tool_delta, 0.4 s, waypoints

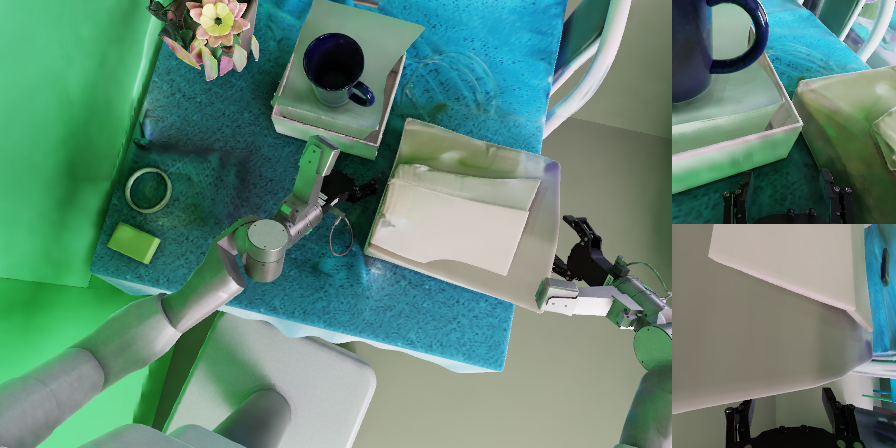R 387 912 136, -27 69 67, 18 -64 74, 70. L 32 922 267, 59 51 62, 78 -19 -59, 70. Camera 968, -1 98 18, 100 1 0

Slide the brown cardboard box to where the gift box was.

R511498506500500501500 L500512505501500501500
